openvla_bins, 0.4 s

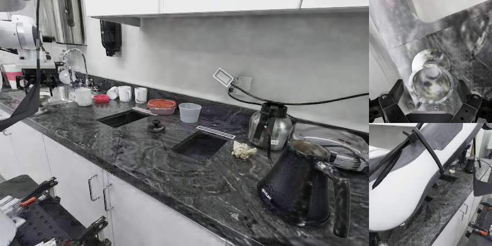R -705 -126 895, -7 93 36, 78 -17 60, 88. Camera 335, 7 -93 -36

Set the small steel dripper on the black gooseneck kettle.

128 133 130 128 128 128 254
